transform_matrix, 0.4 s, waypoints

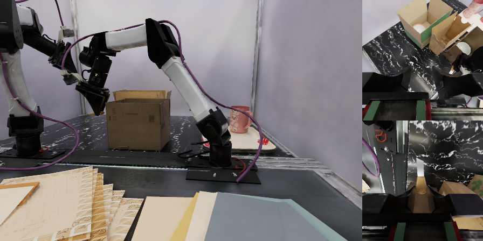R 153 147 130, -9 36 -93, 98 20 -1, 32. L 266 308 285, 67 -57 -48, -65 -76 1, 61. Camera -557 -257 250, 97 12 -20, 12 -99 0
right matrix: -0.183 0.979 -0.089 0.153 0.909 0.203 0.364 0.147 0.375 -0.014 -0.927 0.130; gripper: 0.032
left matrix: 0.372 -0.646 0.667 0.266 -0.307 -0.763 -0.568 0.308 0.876 0.007 -0.482 0.285; gripper: 0.061

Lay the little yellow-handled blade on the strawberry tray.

right matrix: -0.136 0.989 -0.063 0.162 0.880 0.150 0.451 0.068 0.456 0.006 -0.890 0.221; gripper: 0.000
left matrix: 0.373 -0.645 0.667 0.266 -0.307 -0.764 -0.568 0.308 0.875 0.007 -0.483 0.285
